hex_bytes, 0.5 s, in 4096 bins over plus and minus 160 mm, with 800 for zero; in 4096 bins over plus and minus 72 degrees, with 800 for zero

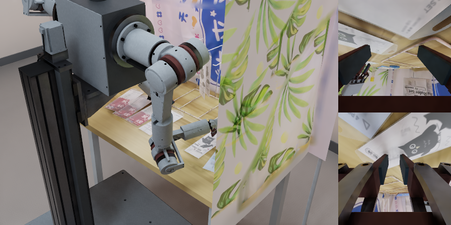R 204 1081 1478, -22 82 54, -95 -6 -30, 21. L 10 1088 1695, 71 66 -25, 26 9 96, 78. Camera 1104, 0 55 84, 100 0 0

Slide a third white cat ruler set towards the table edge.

7D99088208137F7817B7F800800800800800800000
